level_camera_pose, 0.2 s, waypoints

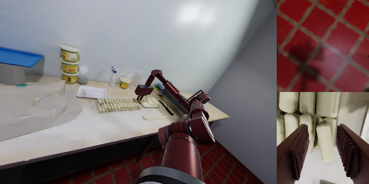R 170 458 778, -8 99 13, 84 0 54, 27. L -442 947 -296, -45 87 21, 44 1 90, 92. Base. Head -64 40. Camera 555, 16 44 88, 94 -33 0
R542614445492599513584500554027 L390737176455587521544501590092 B500500500 E500500

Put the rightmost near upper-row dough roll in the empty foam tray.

R548623439490599511575500566028 E501499
